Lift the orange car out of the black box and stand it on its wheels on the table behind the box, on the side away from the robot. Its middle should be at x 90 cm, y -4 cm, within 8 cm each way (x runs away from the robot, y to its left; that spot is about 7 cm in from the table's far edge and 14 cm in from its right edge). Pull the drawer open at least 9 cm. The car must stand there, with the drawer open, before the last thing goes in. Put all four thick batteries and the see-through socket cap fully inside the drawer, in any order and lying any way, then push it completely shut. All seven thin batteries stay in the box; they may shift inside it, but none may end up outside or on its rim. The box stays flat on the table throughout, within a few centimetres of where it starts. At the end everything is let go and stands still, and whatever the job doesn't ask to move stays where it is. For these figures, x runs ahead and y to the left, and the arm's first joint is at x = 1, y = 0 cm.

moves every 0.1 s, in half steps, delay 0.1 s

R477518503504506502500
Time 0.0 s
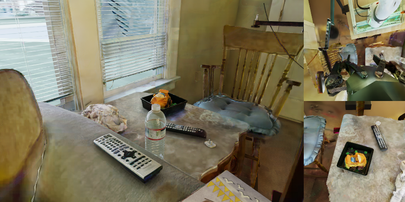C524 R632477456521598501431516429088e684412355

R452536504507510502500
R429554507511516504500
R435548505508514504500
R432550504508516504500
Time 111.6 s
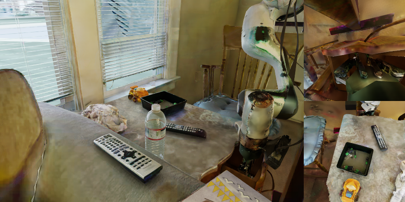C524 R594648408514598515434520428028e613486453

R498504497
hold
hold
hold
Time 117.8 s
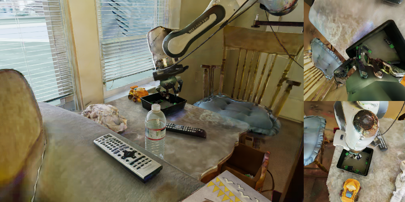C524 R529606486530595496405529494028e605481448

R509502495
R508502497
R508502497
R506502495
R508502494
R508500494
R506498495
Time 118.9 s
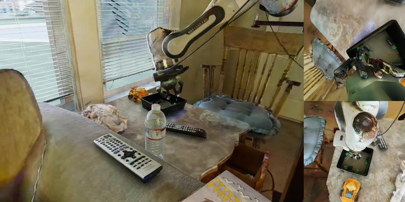C524 R530606486531595495405531493028e605482447

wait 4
R501504502
R501510502
R503514500
R503516500
R501518502
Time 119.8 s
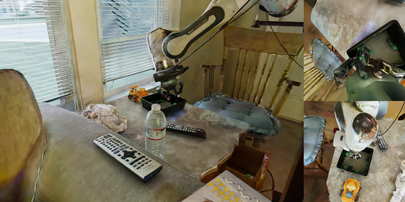C524 R530607486532595495405531493028e605483447

R500518503
R500518503
R498518504
R498518504
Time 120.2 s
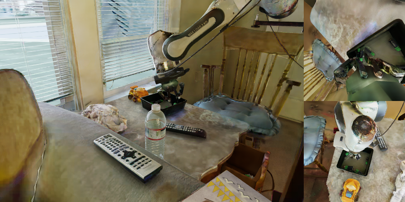C524 R532609485533594494406532493028e604484447

R496518505
R495514504
R494510505
R492508506
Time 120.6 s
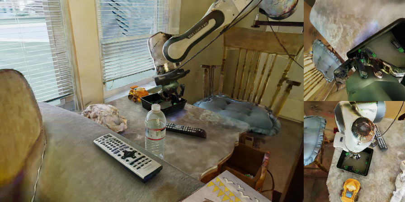C524 R532610485533594494406533493028e604485447

R491506507
R491506507
R492506506
R496504505
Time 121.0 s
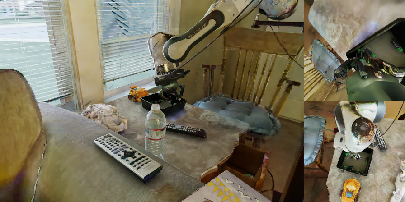C524 R531611485532595494405531493028e604485447

R498504504
hold
hold
hold
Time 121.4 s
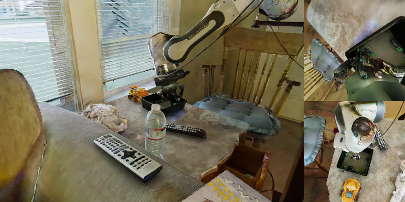C524 R531611486531595495405531493028e604485447

R500502500500500500472
R500504500500500500472
R502502499498500501475
R502504499498500501485
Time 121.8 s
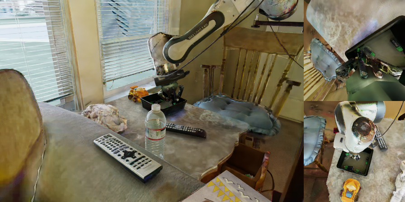C524 R531611486531595496405531493014e604485447

R502504499498500501487
R502504499498500501487
R500498497498500501487
R499494498
R492472499
R486452501
R477404500
R474362500
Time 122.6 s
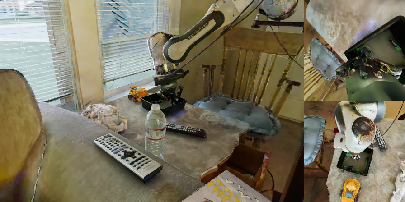C524 R529609487530595496405530493013e604484447

R486372495
R501402492496500495490
R515442486495500494490
R523470480495500494490
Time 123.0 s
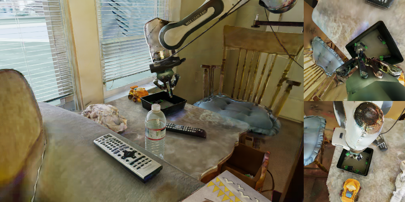C524 R524597489529596497404528493013e604479447

R523480480495500494490
R521478481495500494490
R515476486496502495490
R508474491
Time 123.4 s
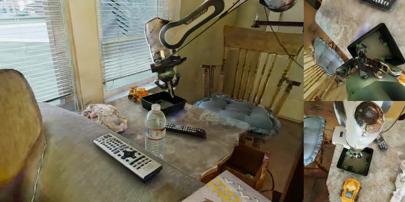C524 R526596487531595496405530493013e605477447

R504480495
R502490496
hold
R499506498
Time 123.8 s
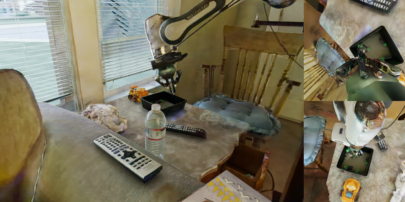C524 R527592486532595495405531492013e605475448

R498508501
R497506502
R497506502
R497506502
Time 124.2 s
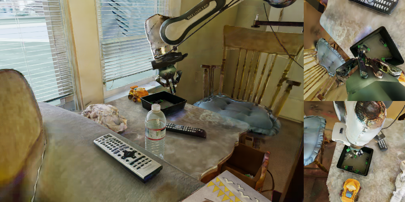C524 R528593486532595495405531492013e605474448

R497506502
R497506502
R497506502
R497506502
R495504504
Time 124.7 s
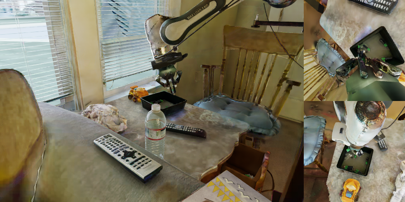C524 R528593486532595495405531493013e605474448

R495504504
R494502505
R494502505
R495500504
R494500502
